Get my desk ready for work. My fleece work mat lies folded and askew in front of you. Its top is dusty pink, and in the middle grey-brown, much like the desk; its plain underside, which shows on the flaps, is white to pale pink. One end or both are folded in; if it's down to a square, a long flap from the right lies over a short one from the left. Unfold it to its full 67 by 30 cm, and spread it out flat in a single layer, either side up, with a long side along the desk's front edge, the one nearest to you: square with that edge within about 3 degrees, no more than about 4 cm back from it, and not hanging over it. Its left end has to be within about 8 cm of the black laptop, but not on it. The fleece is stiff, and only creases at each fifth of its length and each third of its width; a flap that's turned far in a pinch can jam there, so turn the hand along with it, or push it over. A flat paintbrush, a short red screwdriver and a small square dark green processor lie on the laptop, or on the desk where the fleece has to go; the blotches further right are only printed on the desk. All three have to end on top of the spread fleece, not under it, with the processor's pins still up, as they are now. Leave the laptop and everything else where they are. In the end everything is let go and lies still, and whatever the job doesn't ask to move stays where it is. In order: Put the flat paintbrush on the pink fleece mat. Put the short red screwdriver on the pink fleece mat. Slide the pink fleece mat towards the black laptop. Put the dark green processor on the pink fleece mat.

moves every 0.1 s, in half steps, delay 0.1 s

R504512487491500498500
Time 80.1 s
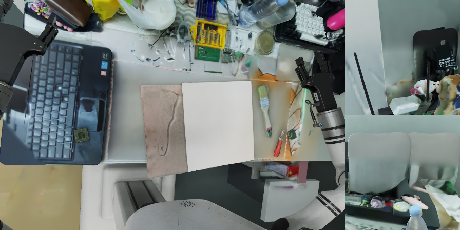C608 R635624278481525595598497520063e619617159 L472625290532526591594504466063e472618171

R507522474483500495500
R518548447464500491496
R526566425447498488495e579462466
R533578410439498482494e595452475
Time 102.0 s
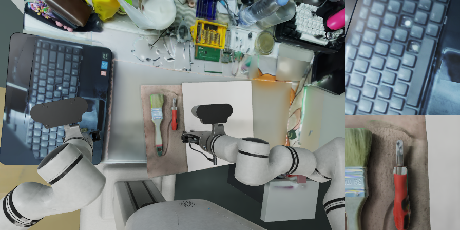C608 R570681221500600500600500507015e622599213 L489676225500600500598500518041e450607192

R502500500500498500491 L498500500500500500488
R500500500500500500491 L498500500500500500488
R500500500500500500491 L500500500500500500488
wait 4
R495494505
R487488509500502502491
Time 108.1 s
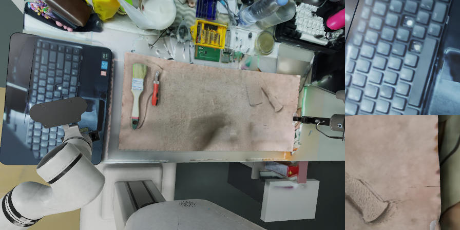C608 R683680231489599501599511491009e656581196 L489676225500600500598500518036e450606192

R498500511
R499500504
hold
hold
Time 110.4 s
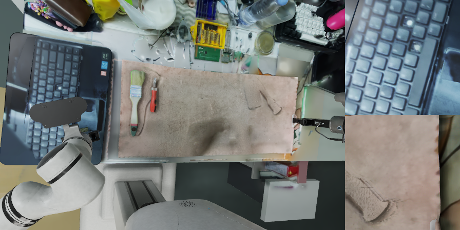C608 R683680229489599501599511496009e657582192 L489676225500600500598500518036e450606192

hold
R501500506
R502500512
R500500518500502500491
R498500521
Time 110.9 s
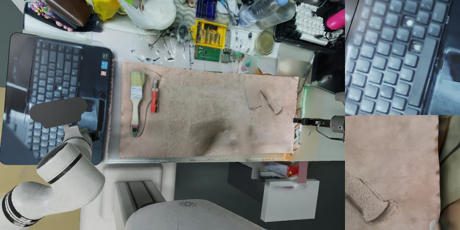C608 R683680230489599500599511495009e657581194 L489676225500600500598500518036e450606192

R497500517
R496500511
R497502507
R497502505
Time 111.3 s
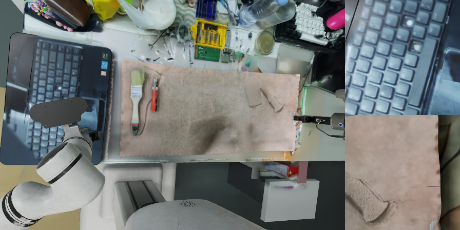C608 R683680231490599500599510495009e655580198 L489676225500600500598500518036e450606192

R497502505e503504493
R497500505
hold
hold
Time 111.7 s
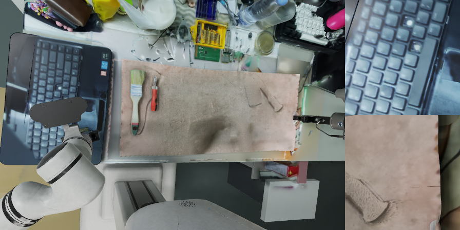C608 R683680232490599500599510495009e655581197 L489676225500600500598500518036e450606192

hold
R499500496
R498500488502502500491
R499500474500504500491
R503500463498506500491
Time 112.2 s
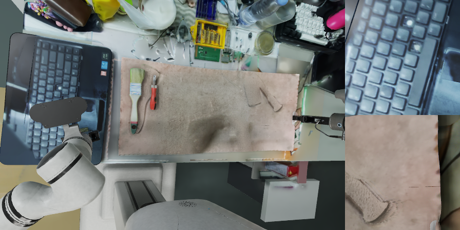C608 R682680231490599501599511494009e657582193 L489676225500600500598500518036e450606192

R504500469
R502498477
R502498487
R503498493
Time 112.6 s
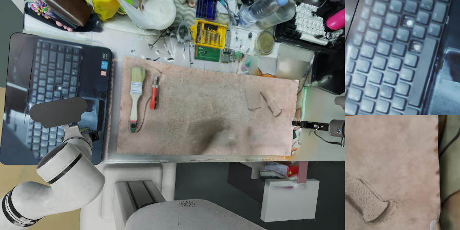C608 R682680226489599501599511491009e659583187 L489676225500600500598500518036e450606192

R504498497
R504498497
R504498497
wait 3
R502500498500502500514
R502500498500502500513
R500500498500500500510
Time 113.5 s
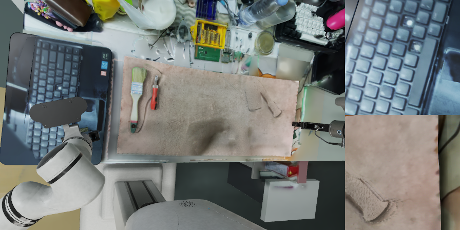C608 R682680225489599501599511491015e659583186 L489676225500600500598500518036e450606192

hold
hold
hold
hold
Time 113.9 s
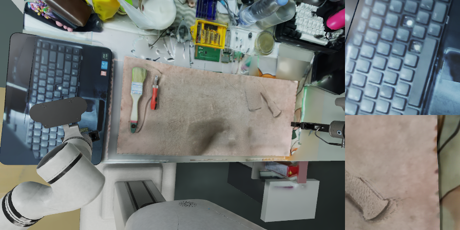C608 R682680225489599501599511491021e659582186 L489676225500600500598500518036e450606192

R500488502 L500488500
R500474502 L502476500
R498452500500500500509 L525464505
R494438499500500500509 L548460507
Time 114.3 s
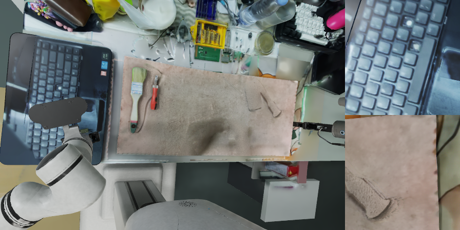C608 R682676226489599501599511491022e660581184 L490673224499600500598501518036e452607195

R492432500500500500520 L590476511
R489432498500500500516 L615494514e581506580
R487438498500500498522 L631502513e591498580
R489444496500500498515 L631504515
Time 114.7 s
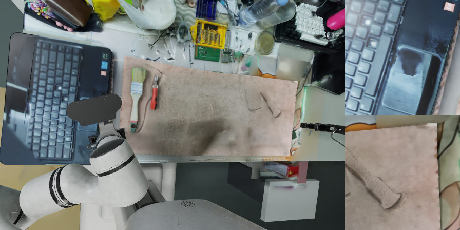C608 R680663226489599501599511491046e663575180 L508670226499600499598501520036e465608207

R491462498500498500513 L635504514
R496476499500500500506 L637504511
R496488499 L631506511e602470543
R500496500 L625508512e595460538
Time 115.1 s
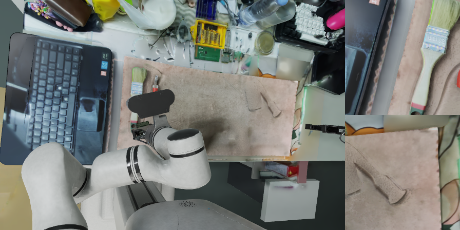C608 R678655226490599501599510491061e665572178 L535671229499600499598501519036e487607217

L592522510
L566534503
L529538502
L512534500e499488515
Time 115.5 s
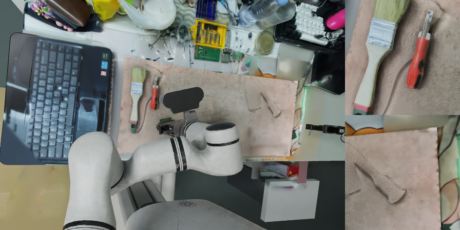C608 R678655225490599501599510490061e665572178 L551677230500600500598500518036e500602221

L500522500e491480524
L499508504
L501502504500500500516
L502500502500500500516
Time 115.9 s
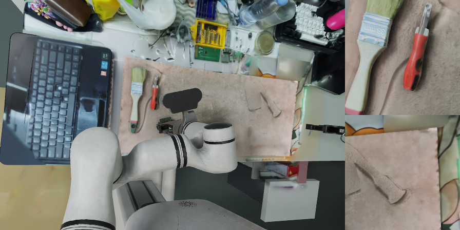C608 R678655226490599501599510490061e665572178 L552681230500600500598500518038e500601223

L502500502500500500512
hold
hold
hold
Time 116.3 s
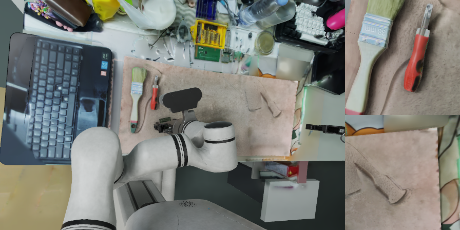C608 R678655226490599501599510490061e665572178 L552681230499600500598501518051e500600223

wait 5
L498482498
L496466499
L469440506
L443420509e447462543
L409424514500500502510e419460543
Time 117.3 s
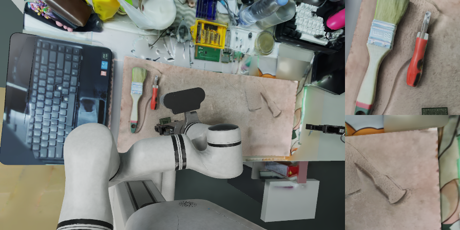C608 R678655226490599501599510490061e665572178 L549672230500600499598500518051e496598226

L387432518502502502510
L373456517500498502507
L371478516
L372492513
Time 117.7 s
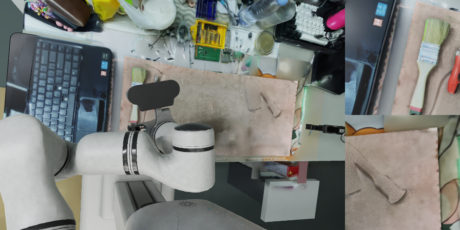C608 R678655226490599501599510490061e665572178 L527659233501600500599499516061e477592230

L376500512
L408502508
L438502504
L474500501
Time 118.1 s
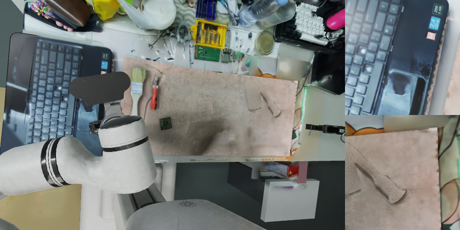C608 R678655226490599501599510490061e665572178 L506659235500600500599500517061e458590224

L490500500
Le494492501
hold
hold
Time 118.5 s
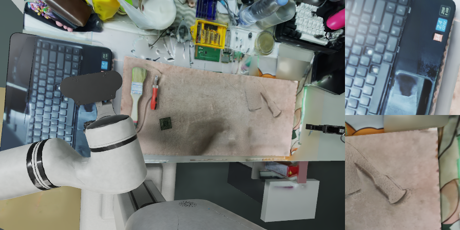C608 R678655226490599501599510490061e665572178 L504659235500600500598500517061e455589223

hold
hold
hold
hold
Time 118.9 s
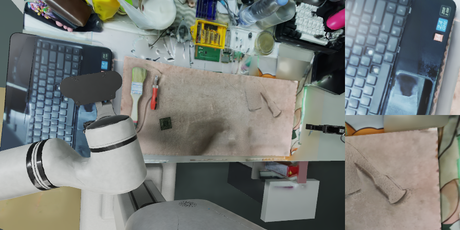C608 R678655226490599501599510490061e665572178 L504659235500600500599500517061e455589223

hold
hold
hold
hold
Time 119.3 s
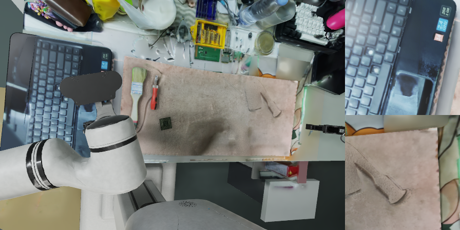C608 R678655226490599501599510490061e665572178 L504659235500600500599500517061e455589223

hold
hold
hold
hold
